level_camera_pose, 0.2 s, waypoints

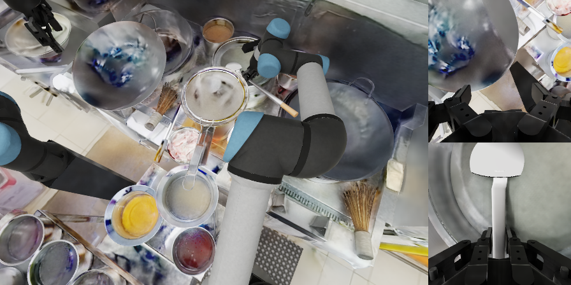R 161 766 624, -21 98 5, 85 16 51, 17. L -454 430 496, 1 100 1, 31 1 -95, 85. Camera 929, 0 93 37, 100 0 0
R540691406479598505585516551017 L387608374501600501531501405085

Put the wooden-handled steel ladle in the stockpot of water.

R540692406479598505584516551035
